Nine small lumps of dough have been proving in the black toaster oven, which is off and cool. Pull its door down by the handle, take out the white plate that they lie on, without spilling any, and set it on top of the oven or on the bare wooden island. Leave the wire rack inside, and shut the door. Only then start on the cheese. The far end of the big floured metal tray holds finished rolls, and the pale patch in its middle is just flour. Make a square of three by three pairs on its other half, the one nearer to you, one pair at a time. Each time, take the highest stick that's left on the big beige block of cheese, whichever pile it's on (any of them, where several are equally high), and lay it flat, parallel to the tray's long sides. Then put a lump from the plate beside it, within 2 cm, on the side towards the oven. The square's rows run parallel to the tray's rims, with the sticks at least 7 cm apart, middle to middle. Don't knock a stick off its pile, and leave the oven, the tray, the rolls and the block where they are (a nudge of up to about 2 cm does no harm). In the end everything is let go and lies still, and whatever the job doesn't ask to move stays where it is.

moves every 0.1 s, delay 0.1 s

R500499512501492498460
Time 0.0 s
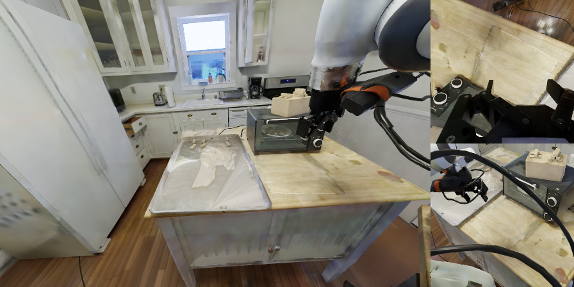C528 R574553342521596521411527464088e638441251

R500498524502485497460
R500497535502478496460
R500496542502476495460
R501496546502474495467
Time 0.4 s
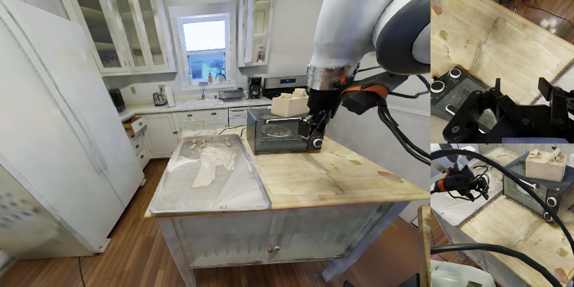C528 R574552348520594526419531450057e638441253

R500496547503474494477
R500497547503473494486
R500497546503473494500
R499496546503473494500
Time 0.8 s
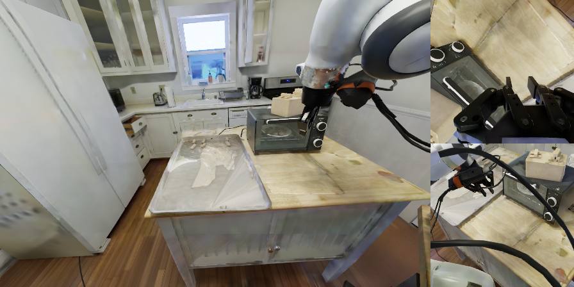C528 R574551360517593534436536432033e636440258

R500496546503473494500
R500496546503473494500
R500496546503473494500
R499496546503473494500
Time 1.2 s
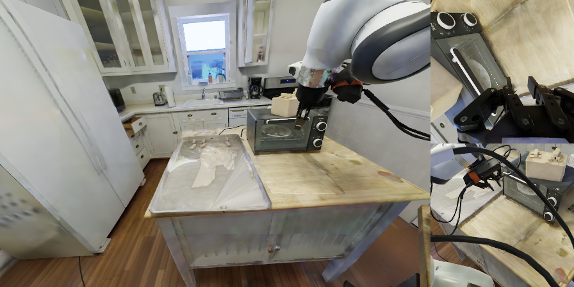C528 R574550372512591540458541419033e634440264

R499496546503473494500
R499496544503474494500
R500496540503477495500
R500497534503480495500
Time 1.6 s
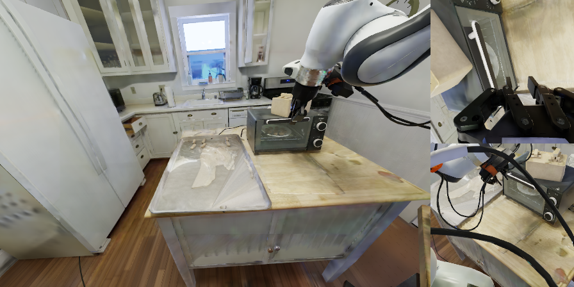C528 R574549383506590544481544412033e633440269

R500497529502485497500
R499497525502490497500
R499497522502493498500
R499497519502495499500
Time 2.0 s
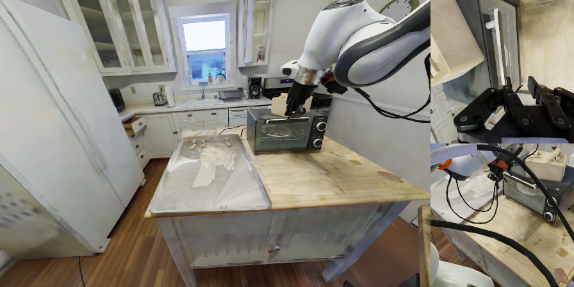C528 R574549390503589546492546411033e632441273

R500498518501495499500
R501498517501495499500
R502498517501496499500
R501498515501496500500
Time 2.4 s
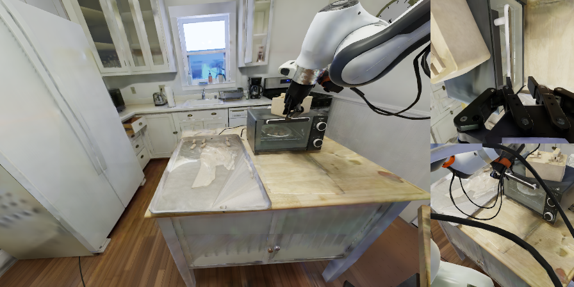C528 R573548393503589546495546411033e631441276

R501498512501497500500
R500498509
R500498507
R500498506
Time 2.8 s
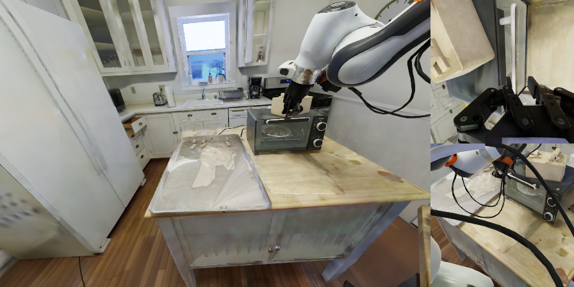C528 R573548395503589546497546412033e631441277

R501499505
R501499505
R501499504
R501499503
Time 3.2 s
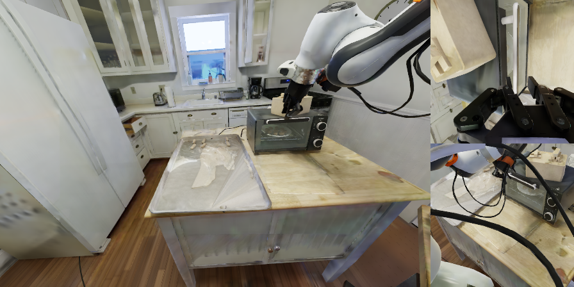C528 R573548395502588547497547412033e631441277

hold
hold
hold
hold
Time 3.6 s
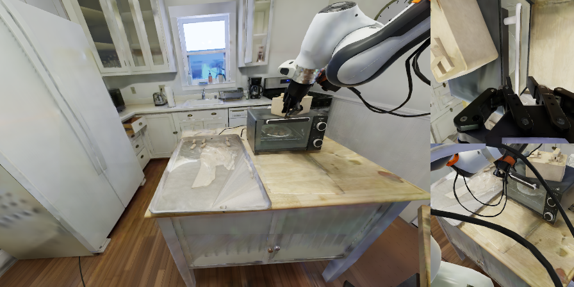C528 R574548396502588547498547412033e630441278

R500509501
R501516502500499501500
R502517502
R503519504
R503517504
R502514504
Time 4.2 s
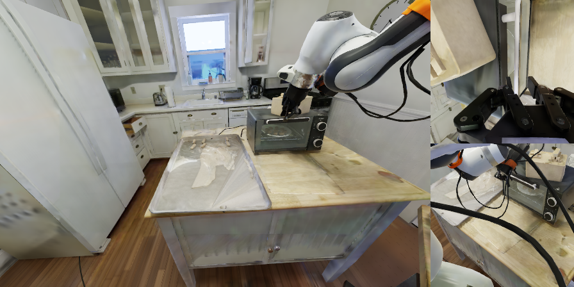C528 R574552397500589546498546411033e629442280

R502512504
R501510505
R501509506
R500508506
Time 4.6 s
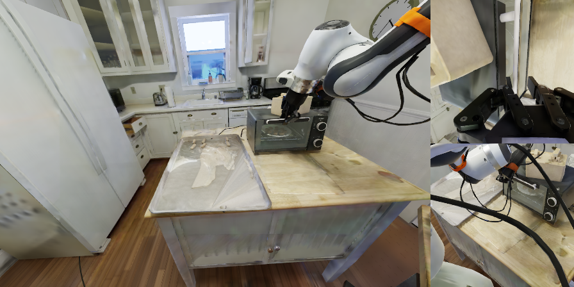C528 R574557399500589546499546411033e628443284

R500508506
R500505504
R500503503
R500501502
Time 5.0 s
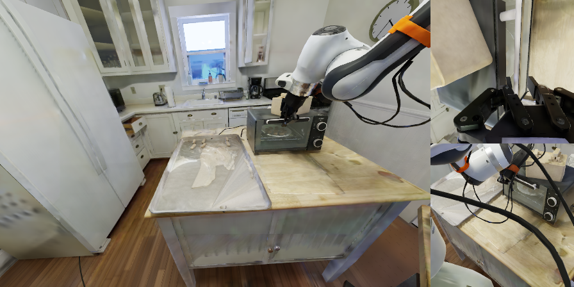C528 R574559400500589546499546411033e628443285

hold
hold
hold
hold
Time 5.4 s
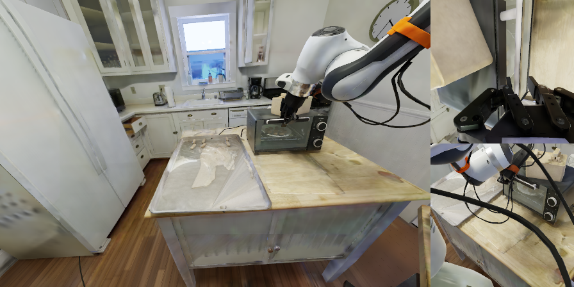C528 R574559400500588547499547412033e627443286

hold
hold
R501500500500500500467
R501500500500500499467
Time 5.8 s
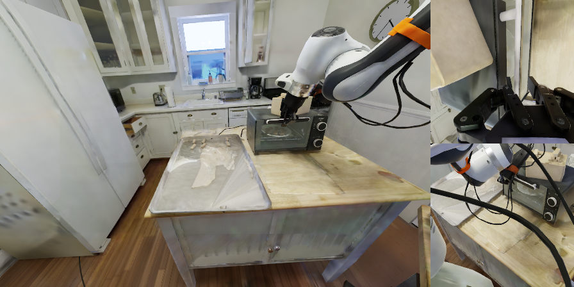C528 R574559400501588547498547412031e627443286

R500500500500499499469
R500500500500500500479
R500500500500500500481
R500500500500500500481
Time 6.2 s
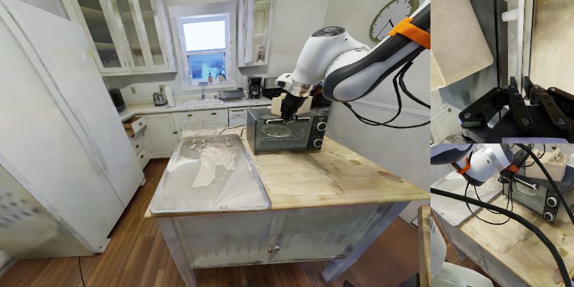C528 R574558400501588547498547412018e627443285

R500500500500500500481
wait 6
R500502489501500500490
R500504478503500499490
R500507468504500500490
R500511459504500500490
R500514454503500501490
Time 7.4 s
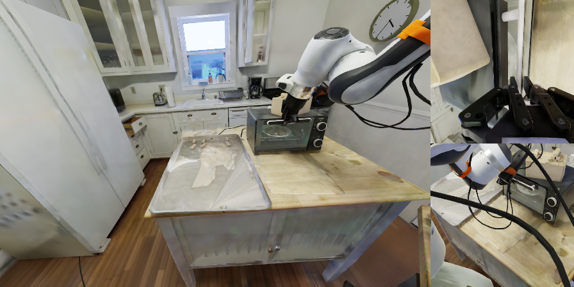C528 R574559396501586552499552414018e628443283

R500517452503500501490
R499520453504500501490
R499522455505500501484
R499524458507501501485
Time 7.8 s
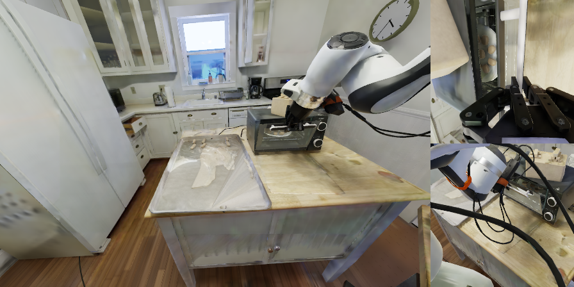C528 R574563387501583556500556417014e629442280

R499524462509501501486
R500524467511501501488
R500522473513501500489
R500520479516502500491
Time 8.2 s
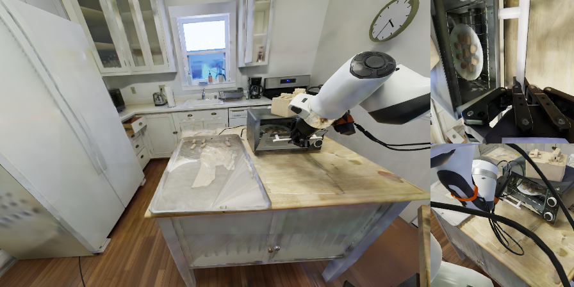C528 R574573373500578563500563422008e628442278

R500519481518502500492
R499523480519502500492
R499526480519502500492
R499529481519501500492
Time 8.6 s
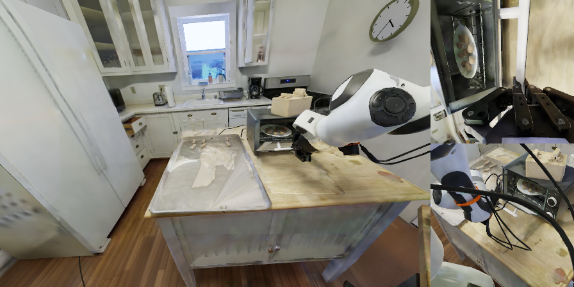C528 R574580369501565576500576435008e623443281

R499531482519501500492
R499531484517500500492
R499529486515500500492
R499526488513500500492
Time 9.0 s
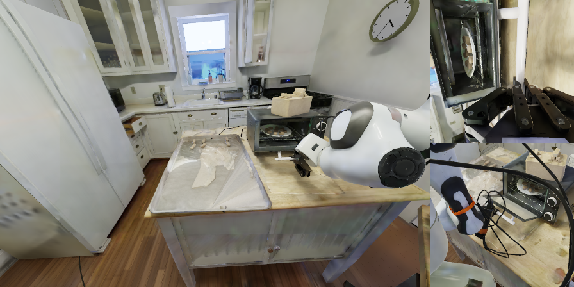C528 R574588365502550587499587450007e615447288

R499517491509500500492
R499514493507500500492
R499512494506500500492
R499512494506500500492
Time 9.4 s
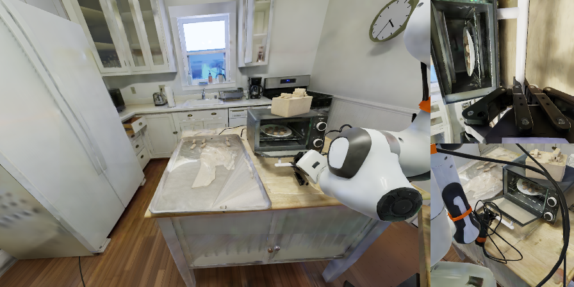C528 R574593364502542591499591458008e607452294

R499513494505500500492
R499513494505500500492
R499513494505500500492
R499513494504500500492
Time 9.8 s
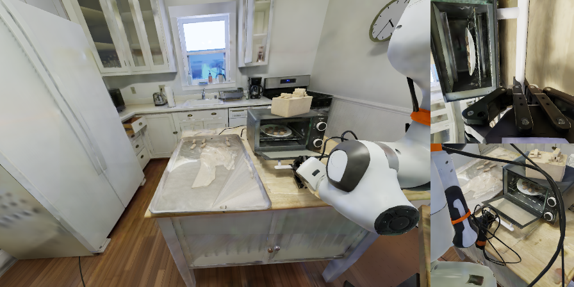C528 R574595364502536593499593464008e603456297

R499511494
R499508495
R499507495
R499506495
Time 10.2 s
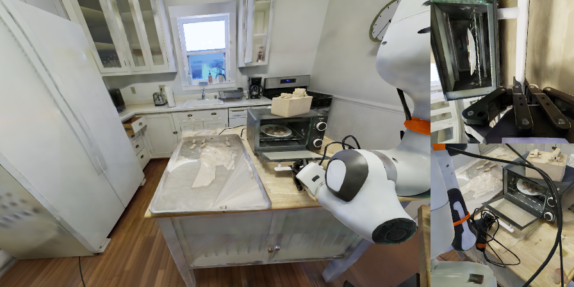C528 R574597364502533594499594467008e600458299

R499505495
R499505495
R499505495
R499505495
R499505495
R499504495
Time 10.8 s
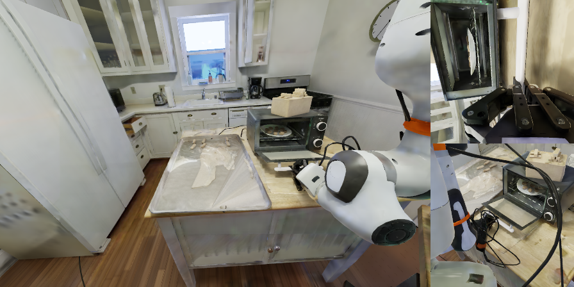C528 R574597364502533594500594467008e600458299

R499504495
R499503495
R499503495
R499503495
R499503495
R499503495
R499503495
R499503495
R499502495
R499502495
R499502495499499500514
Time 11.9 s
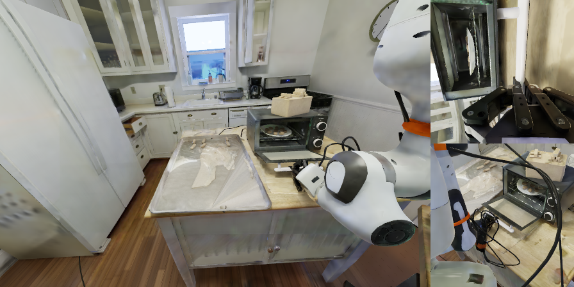C528 R574597364502533594500594467008e600459300

R499502495499499500514
R499502495499500500514
R500497500501500500506
R502498500
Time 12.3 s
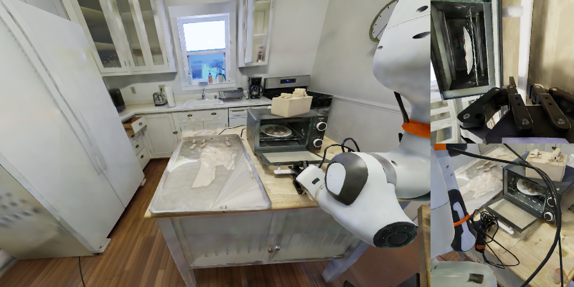C528 R573599362501535594499594465022e599459300

R502498500
R502498500
R502498500
R502498500
R502497500
R502498500
R502495494
R502493487
R502490479
R503487472
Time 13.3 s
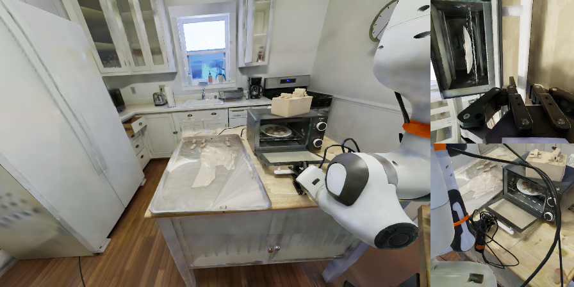C528 R572599360501535594499594465022e599458298

R509468473
R516449478
R523432502501502499500
R528420524500501499500
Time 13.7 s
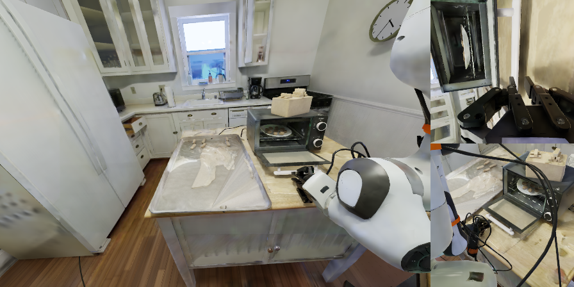C528 R572596351500538592499592462022e603454292

R527430528
R527441538501502498500
R523454543501500497500
R520464547500500497500
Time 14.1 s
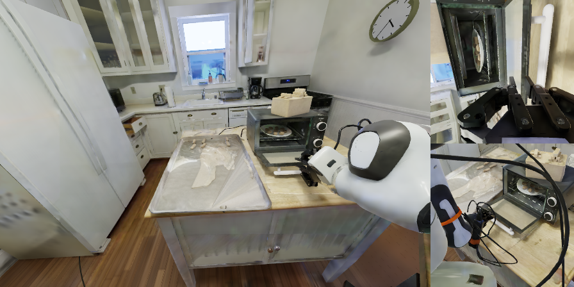C528 R575582359500541591497591459022e615445283

R518472553499500497500
R513477557499500497500
R510481558499500497500
R509484560499500496500
